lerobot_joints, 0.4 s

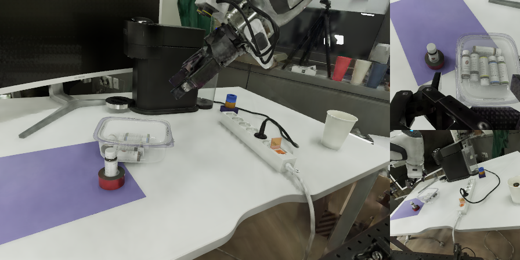R joints -7 9 -1 -139 73 133 44, 510 53 188, 27 65 -71, 92 -39 -1, 88. Camera 54 282 335, 76 -50 -42, -50 -86 12
{"j1.pos": -7.4, "j2.pos": 9.3, "j3.pos": -0.8, "j4.pos": -139.3, "j5.pos": 72.6, "j6.pos": 133.1, "j7.pos": 44.3, "grip.pos": 99}

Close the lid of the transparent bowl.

{"j1.pos": -7.4, "j2.pos": 9.9, "j3.pos": -0.7, "j4.pos": -138.7, "j5.pos": 72.7, "j6.pos": 133.2, "j7.pos": 44.1, "grip.pos": 100}
